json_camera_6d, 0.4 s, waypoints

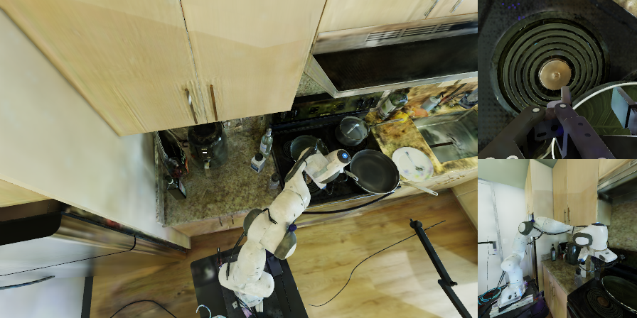R 427 79 1306, -12 27 95, -61 -78 15, 44. Camera 1446, 0 -44 -90
{"arm": {"position": [0.427, 0.079, 1.306], "rotation": [-0.782, 0.566, -0.261, -0.612, -0.777, 0.146], "gripper": 0.044}}

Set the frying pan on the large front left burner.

{"arm": {"position": [0.539, 0.050, 1.376], "rotation": [-0.949, 0.240, -0.204, -0.263, -0.961, 0.091], "gripper": 0.044}}
